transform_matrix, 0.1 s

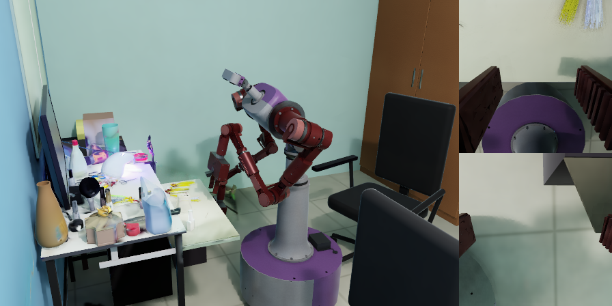R 319 -406 -488, 15 -2 -99, 2 -100 2, 92. L 447 40 -23, 21 -3 -98, 7 -100 4, 50. Base. Camera 870 1751 801, -27 -90 -34, -96 28 0
right matrix: 0.989 0.016 0.147 0.319 0.019 -1.000 -0.017 -0.406 0.146 0.020 -0.989 -0.488; gripper: 0.092
left matrix: 0.975 0.069 0.213 0.447 0.077 -0.997 -0.027 0.040 0.211 0.042 -0.977 -0.023; gripper: 0.050
base: 0.000 0.000 0.000

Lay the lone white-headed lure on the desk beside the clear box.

right matrix: 0.989 0.016 0.146 0.319 0.019 -1.000 -0.018 -0.406 0.146 0.020 -0.989 -0.488
left matrix: 0.971 0.071 0.230 0.488 0.075 -0.997 -0.010 0.015 0.228 0.027 -0.973 -0.014; gripper: 0.044
